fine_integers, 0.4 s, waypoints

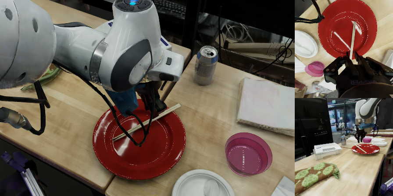R 441 99 86, 9 -6 -99, 15 99 -4, 29. Camera 142 -252 719, 39 48 -78, 78 -63 0
44095,9917,8641,2287,30379,-735,2913

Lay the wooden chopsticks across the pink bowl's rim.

44079,11106,2010,2710,30197,-189,2912
